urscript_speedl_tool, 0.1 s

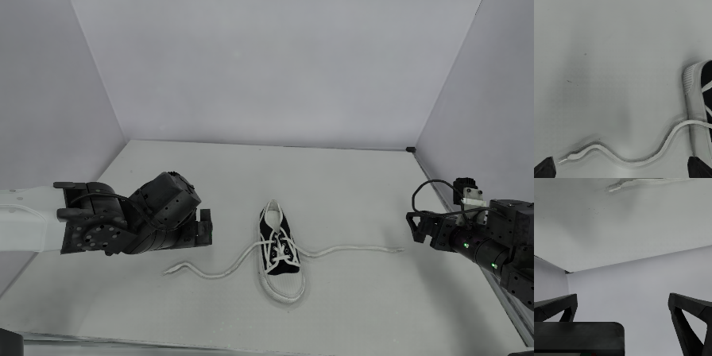R 371 459 389, -10 46 88, -98 -21 -1, 93. L -165 453 353, 10 76 64, 99 -14 1, 93. Camera 594, 1 66 75, 100 -1 0

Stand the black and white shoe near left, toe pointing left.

speedl(in_tool([0.000, 0.000, 0.000, 0.00, 0.00, 0.00]), a=5) # right
rq_move(0) # right
speedl(in_tool([-0.033, 0.085, -0.010, 0.06, -0.11, -0.07]), a=5) # left
rq_move(0) # left
